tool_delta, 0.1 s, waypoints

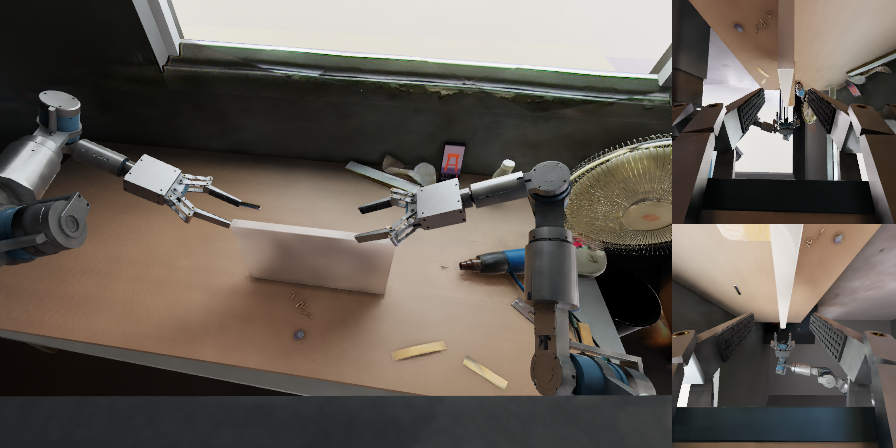R 50 539 450, -87 48 12, -14 1 -99, 73. L -245 548 493, 87 47 -13, 15 0 99, 58. Base. Camera 1020, -1 77 64, 100 1 0

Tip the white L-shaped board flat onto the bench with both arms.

R522499462500500500510 L500500500500500501499 B500500500
